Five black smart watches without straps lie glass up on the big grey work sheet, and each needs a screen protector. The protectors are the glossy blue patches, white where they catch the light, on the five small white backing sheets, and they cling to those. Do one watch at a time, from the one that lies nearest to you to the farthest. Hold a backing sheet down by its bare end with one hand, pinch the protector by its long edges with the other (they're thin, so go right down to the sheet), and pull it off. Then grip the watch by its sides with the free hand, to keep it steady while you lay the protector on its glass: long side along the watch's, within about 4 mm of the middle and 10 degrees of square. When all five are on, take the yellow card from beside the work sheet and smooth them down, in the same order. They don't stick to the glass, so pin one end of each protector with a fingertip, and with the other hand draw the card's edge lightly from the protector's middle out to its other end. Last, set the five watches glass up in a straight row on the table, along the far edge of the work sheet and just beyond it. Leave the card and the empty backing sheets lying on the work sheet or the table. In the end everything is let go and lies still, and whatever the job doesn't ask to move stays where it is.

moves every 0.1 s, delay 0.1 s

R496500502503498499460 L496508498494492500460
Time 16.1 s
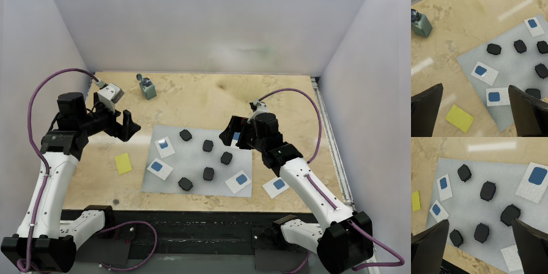C560 R524695362455554571586546520088 L440673365552547571582495443087

R493499503506497497460 L492516496487484499460
R480503502510493495460 L493526493479474497471
R469505501513489494475 L495534491474467495500
R457509499516485493480 L500540490470464494500
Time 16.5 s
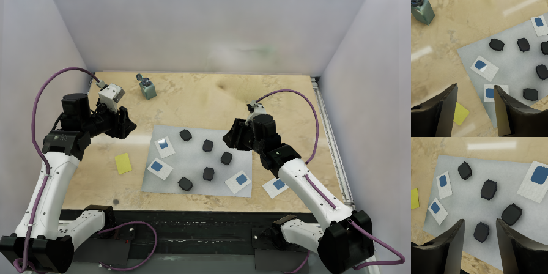C560 R521696361453553570586544524039 L439677364544554572588490454047

R452512498517483492491 L502545489468461493500
R449512498518482492500 L502548489468460493500
R447511498518482493500 L502547488469459494500
R446505500520482494500 L503544489471459494500
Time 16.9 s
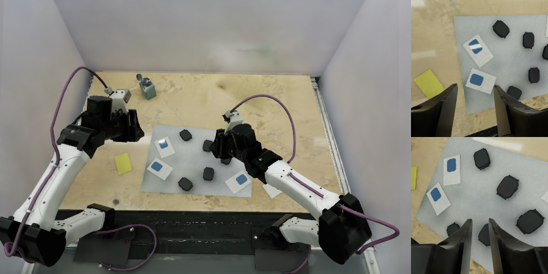C560 R506705356444552564583535544025 L443689361527573563596476487047

R444500501521482496500 L504543489472460494500
R444502501521482496500 L505539490473460494500
R443504500520482496500 L507536491474460494500
R443505499520481496500 L509536490472460494500
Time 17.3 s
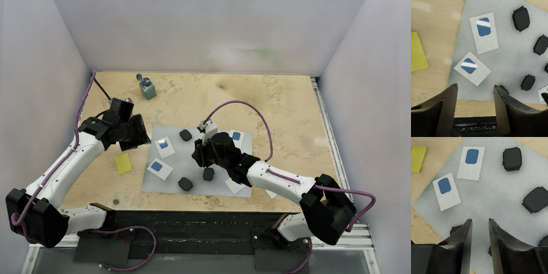C560 R491713352435551556573523564024 L447703358512588546592473527047

R441502499520481496500 L513535489471461493500
R439497499520481498500 L512532491471461493500
R438495499519481499500 L513530493471462493500
R444493501517485501500 L510529494474467494500
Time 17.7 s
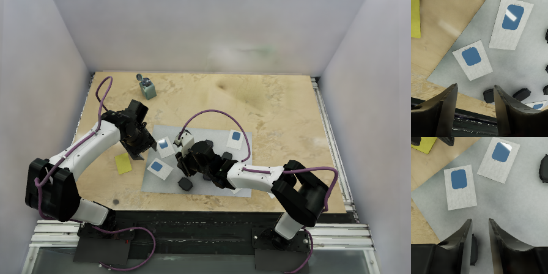C560 R477723347429553547560510580024 L450717355504598519575484564047

R450493503515488503500 L507530495478472496500
R464498505512494505500 L504526499487480497500
R476504507510498506500 L505523504495487499500
R484507507508501506500 L502523503499493501500
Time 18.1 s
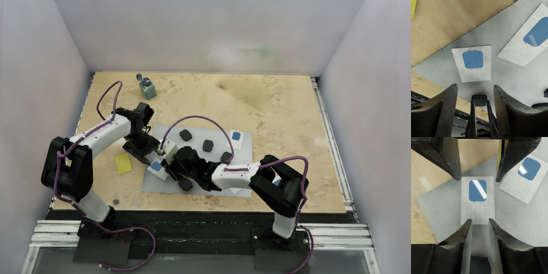C560 R466728345425551542550502587024 L452727355505600501558496582047

R488510506506502506500 L499525500499496503500
R492511504505502505500 L497524496498497504500
R494511502504501504500 L496520495497498504500
R494505503503501504500 L497514495498498504500
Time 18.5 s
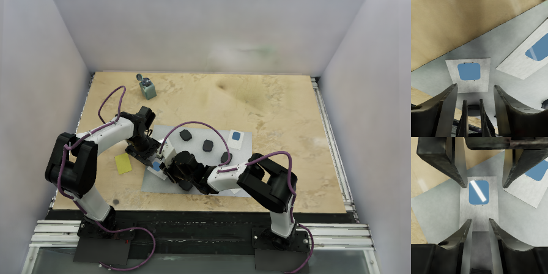C560 R464735345425550543551501586024 L453733355505600501554496584047

R494500503503501504500 L496510495498499504500
R493496503503501504500 L496508494498499503500
R494497502503501504500 L496507494497499503500
R495497502503501503500 L495507493497499503500
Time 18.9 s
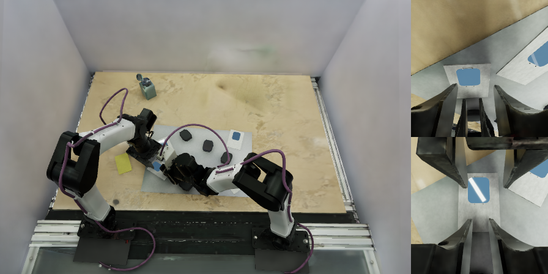C560 R464737345425549544551501586024 L453735355504600502554496584047

R495498502503501503500 L495505493497499503500
R496497502502501503500 L495504493497499503500
R496496502502501503500 L496504493497499503500
R496496502502501503500 L496503494497499503500
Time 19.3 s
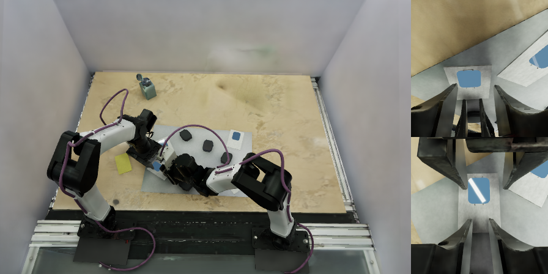C560 R463737345425549544551501586024 L453736355504600502554496584047

R496496502502501503500 L496503494497499503500
R496496501502501502500 L496503494497499503500
R497498500 L497502494497500502500
R498498500 L498501496
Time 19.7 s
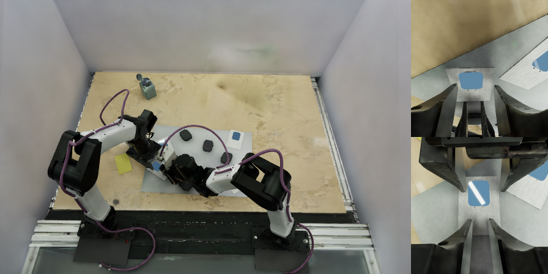C560 R463737345424547545551500586024 L452737355502600501553498585047

L499500497
hold
hold
hold
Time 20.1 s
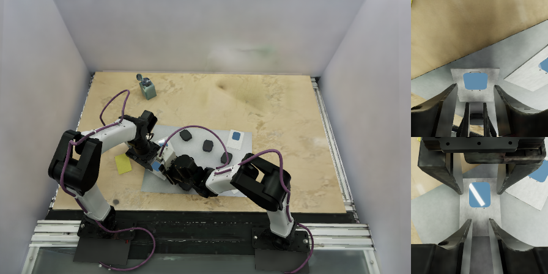C560 R462736345424546546552500586024 L452737354501600498553501585047

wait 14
R499501501500500501500 L501500502
R499503501501499502500 L501501503501499499500
R500507500500499501500 L501502502
R500509499 L501504501
R506516494498499497500 L501505501
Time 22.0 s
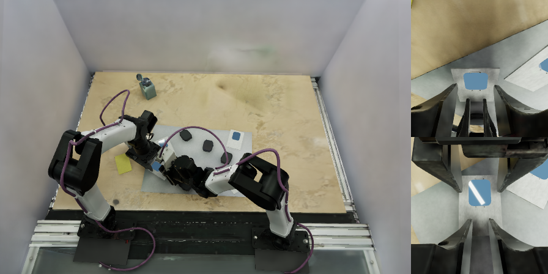C560 R462738345425547546552500586024 L452737354501600499553501585047

R512525491496499493500 L500505499
R520536486493499489500 L500505498
R526547483491499485500 L499505497
R526546483491499485500 L499505497
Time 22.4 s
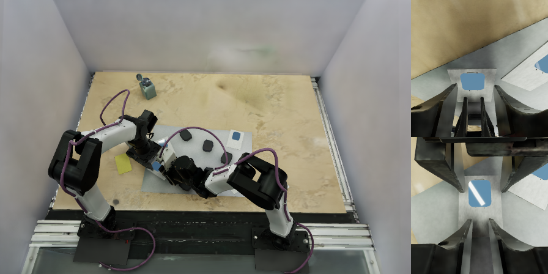C560 R462739345424547546552500586024 L452737354502600500553499585047

R525545483491499485500 L499505496
R525545483491499485500 L499506497
R525545482491499485500 L500506499
R526545483491499485500 L500505500
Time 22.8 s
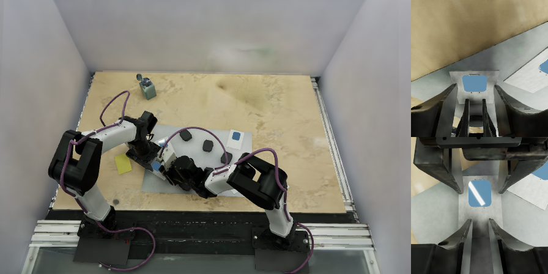C560 R462739345424547546552500586024 L452738354502600499553500585047

R526545483491499485500 L500505500
R526545483491499485500 L500505499
R526545483491499485500 L500506499
R526545483491499485500 L500504500
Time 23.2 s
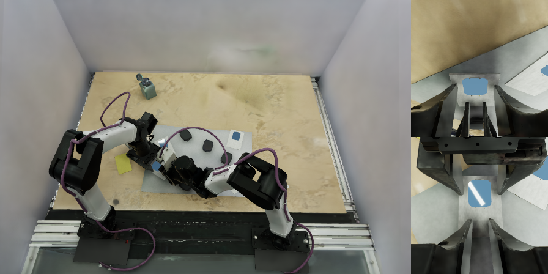C560 R462739345424546546552500586024 L452739354502600499553500585047

R526545483491499485500 L500503500
R525545483491499485500 L500503500
R525545483491499485500 L500503500
R526545483491499485500 L500503500
R526545483491499485500 L500503500
R526545483491499485500 L501503499
R526545483491499485500 L501503499
R526545483491499485500 L500501499
R526545483491499485500 L499500500
R526545483491499485500 L499500500499499500480
R526545483491499485500 L500500500499499500480
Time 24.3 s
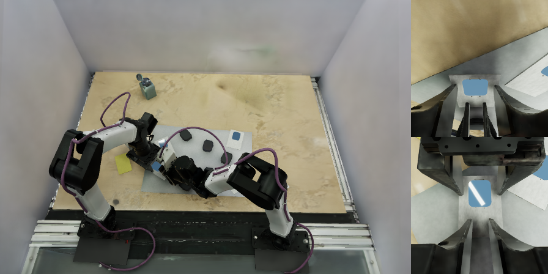C560 R462739345424546546552500586024 L452740353502600499553500585045

R525545483491499485500 L501500501500499500485
R525545483491499485500
R526545483491499485500 L500500502
R526545483491499485500
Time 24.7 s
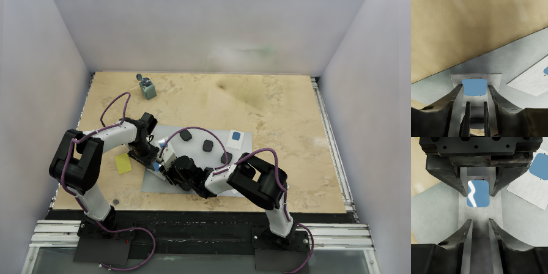C560 R462739345424546546552500586024 L452740353502600498553500585031

R526545483491499485500 L501495505502499500507
R525545483491499485500 L502490508503500500500
R526545483491499485500 L499481498499500501500
R526545483491499485500 L495472490495500503500
R526545483491499485500 L497456495498500502500
R526545483491499485500 L500443504503500500500
R520534487493499489500 L501447509506500499500
R514523491495499493500 L501457508506500498500
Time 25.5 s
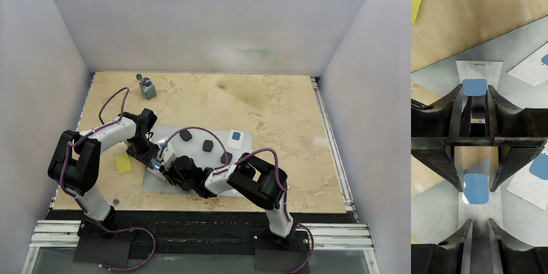C560 R462739345424546546552500586024 L452732353501600496552503585031

R504504497499499499500 L499473501503500500500
R495485503502499505500 L498482497
R495479503502500504500 L499483499
R496474502501500502500 L499484501
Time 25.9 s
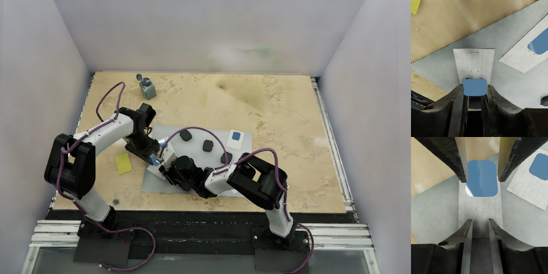C560 R462739346424546546552500586024 L452728354502600498552501585031

R499464502502500503540 L503483500503499499500
R502454500502501504540 L506484498502498499500
R515454493503502504530 L522484487501498498500
R527461487503504503500 L537486477498499497500
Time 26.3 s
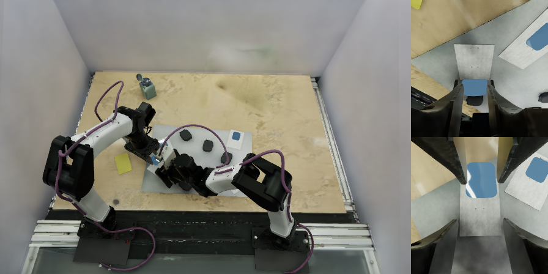C560 R462734345424546546552500585064 L453725353502600499551500586031

R552478472501506499500 L557488464497503497500
R570493461499507495500 L568488457496506497500
R565493459499506497500 L567490462498507496500
R552486465501505502500 L560493469499506496500
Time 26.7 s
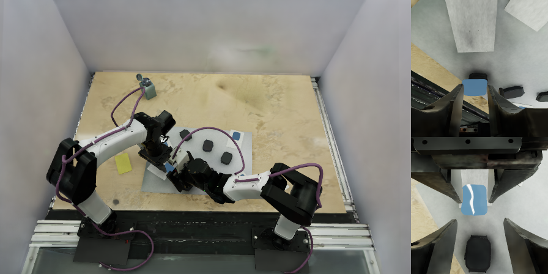C560 R477726338426546550556499583065 L470722343503600497558500581030

R528491481503505506500 L538509483500502499500
R514503490503504506500 L522521493502500501500
R505517497501504504500 L511527499
R501521499501503503500 L504530501502499502500
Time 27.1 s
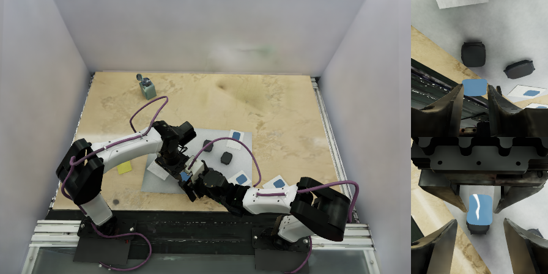C560 R486725331427543553559499581065 L483723336506600498563498578030

R500518499501503503500 L499530497501499504500
R500515499501502503500 L497527496500500504500
R499508499501501503500 L497522496500500503500
R499504500502501503500 L496518497
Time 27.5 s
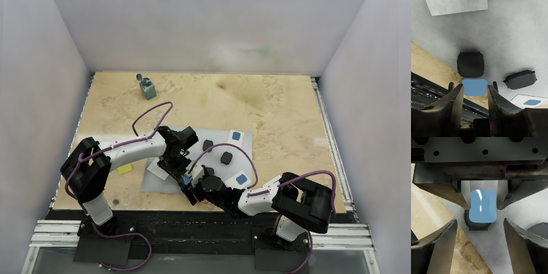C560 R487733330429546554560500580065 L484729336504600499562498579030

R500501499502501503500 L496515497
R501500499502501503500 L496514496499501503500
R502500498 L496512496499501503500
R502500499 L496512496499501503500
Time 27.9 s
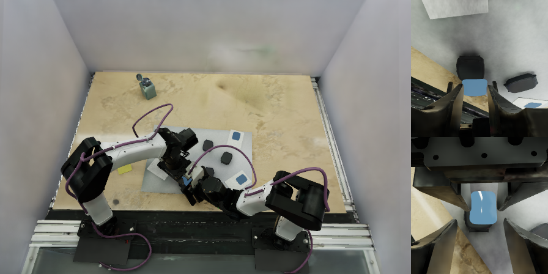C560 R487735330429545554560500580065 L484730336504600500561498579030

R502499499 L496511496499501503500
R502499498 L496510496499501503500
R502499498 L496510496499501503500
R502499498 L496509496499501503500
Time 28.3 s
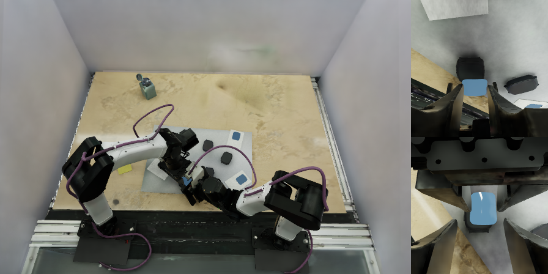C560 R487735331429544554561500580065 L484731336503600500562498579030

R502499499 L497506497
L499502499
hold
hold
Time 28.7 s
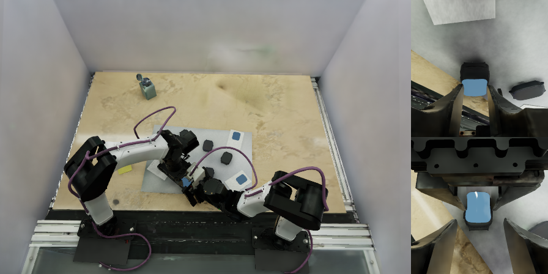C560 R487735330428543555561500579065 L483733335501600499562500578030

hold
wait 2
R498501500
R496501500500499502500
R497507500500499501500
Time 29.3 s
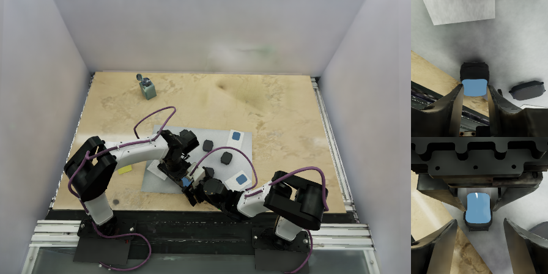C560 R487735330428542555561500579065 L483733335501600499562500578030

R498512499
R499513498499499499500
R499510498
R498504499
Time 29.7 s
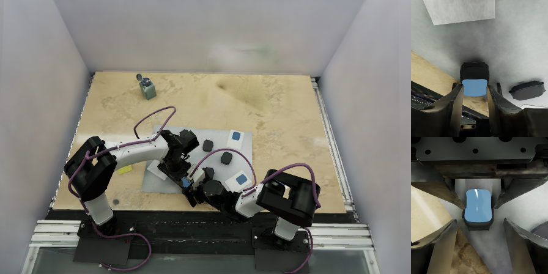C560 R487738330428543555561500579065 L483733335501600499562500578030

R498503499
R499503498 L501501501500499499500
R499503498 L502501501
R499503498499499499471 L502504501
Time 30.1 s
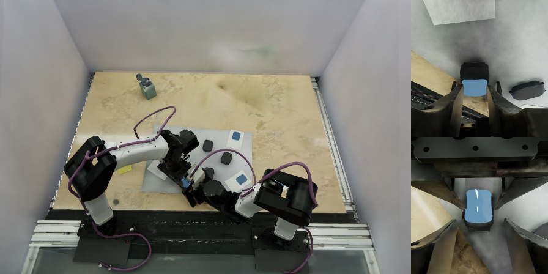C560 R487738330428542555561500579065 L483733335501600499562500578030

R499503499499499499471 L501506500
R499503499499499499479 L501508499500498500500
R499503499 L500508498
R499503499 L500507498
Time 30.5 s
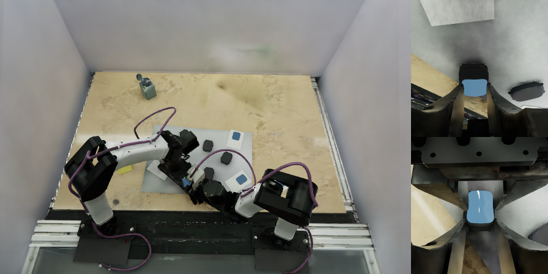C560 R487738330428542555561500579040 L483734335501600499562500579030

R499503499 L500505499
R499503499499499499506 L499504500
R499503499 L500503500
R500503499 L499503500
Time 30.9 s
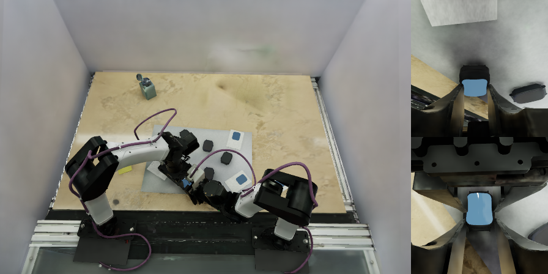C560 R487738330428542555561500579040 L483735335501600499561500579030

R500502500 L499503500
R500502500 L499503500
R500502500 L499502500
R500502500
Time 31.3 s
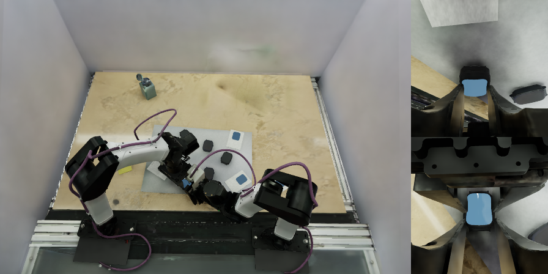C560 R487738330428542555561500579040 L483735335501600499561500579030

R500502499
R499502499
R499502499
R500502499
R500502499 L500500500499500500521
R499502499 L500500500499500500521
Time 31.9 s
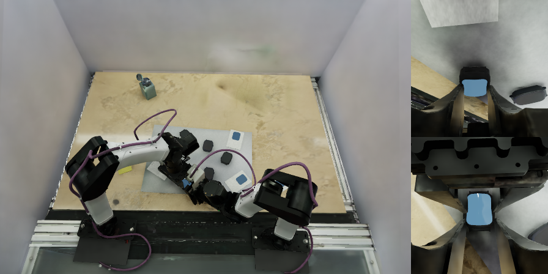C560 R487738330428542555561500579040 L483736335501600499561500579032

R499502499 L500500500499500500517
R500502499
R500502500
R500502500
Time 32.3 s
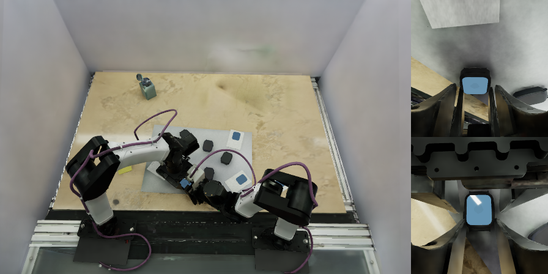C560 R487738330428542555561500579040 L483736335501600499561500579051

R500502499
R499502499500500499526 L503493502501500499500
R499502499500499499526 L504488504501500498500
R498497500500500500520 L495479500499501500500
R499492503501501501500 L487470497497503502500
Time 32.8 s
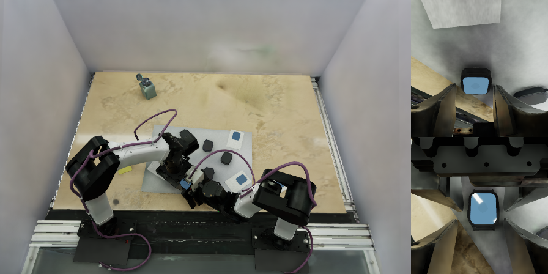C560 R486739329427543553559501581065 L483736334500600498561501579051

R503490503500502498500 L485459502500503500500
R506489501499502495500 L485451510503503496500
R509471500498504498500 L479461508503502496500
R511454500498507503500 L473476504502501497500
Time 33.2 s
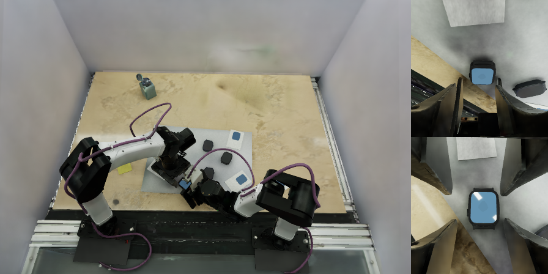C560 R487739328429547552559500581066 L478728335499600497562502579051

R522458501491515504500 L474488499500501499472
R535474503484522502500 L478496496499501500472
R554495503475530499481 L489496498501502500480
R569508501470535496481 L499495503504504498500
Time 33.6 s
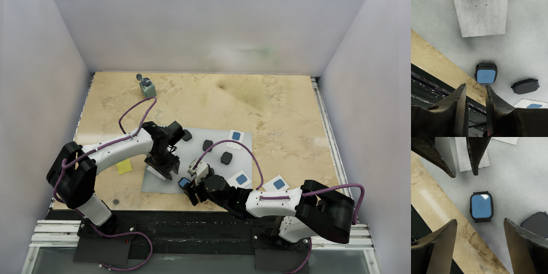C560 R491726328432549554566510574063 L472724337500600498560501580024

R574506500468538498487 L513494508512510498500
R572501499469537501500 L525494514518516499500
R571499500470536502500 L544493514527526498500
R570501498471534502500 L558491513532534497500
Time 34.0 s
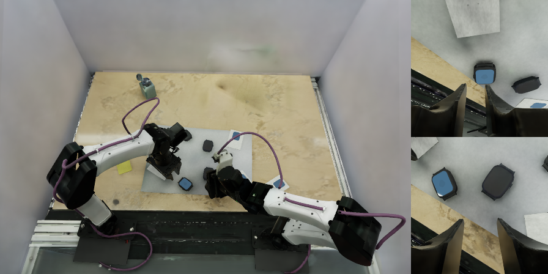C560 R511726329452566558587527541047 L475725337500600505567497574023

R568502496472533502500 L570489513534539496500
R566502495473531502500 L576488514535540495500
R566503495473530501500 L579487515535540495500
R566504496473529500500 L579485514534540494500
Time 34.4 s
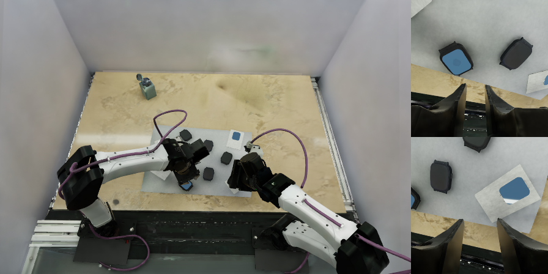C560 R532726332472581552594534498047 L492726334508596528590481539023

R566503496472530500500 L580483513534540493500
R565503495471530500500 L582481513533540493500
R564502495470531501500 L584479512533540493500
R564501494469531501500 L586477511533540492500
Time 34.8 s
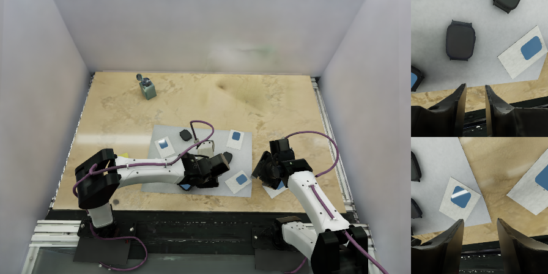C560 R554726335489593535584527452047 L512727333525587543597476494023

R559500496471529501500 L587475509534541491500
R555499499474528501500 L587473506535542491500
R540500498481519501500 L591472504536543490500
R527500497487513500500 L595471502537544489500
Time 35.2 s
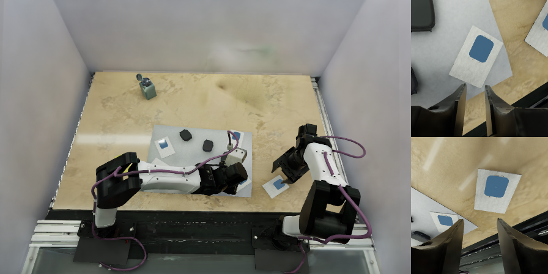C560 R573726339494599510560511421047 L532728332545575548584482450023

R513498494493506499500 L596471501534540487500
R506497492495502498500 L596471499531535486500
R503497493497501498500 L583476499523524485500
R503498493498501498500 L569481499517515484500
